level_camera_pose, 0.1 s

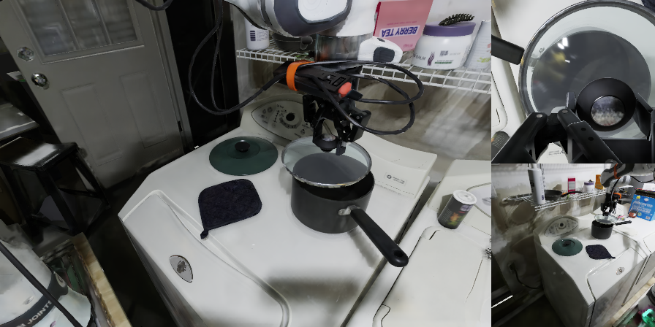R 157 290 456, 2 100 2, -58 0 82, 55. Camera 500, -4 58 81, 100 6 0
R539572364502600502442500582055

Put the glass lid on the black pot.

R544573364500600500442500582015
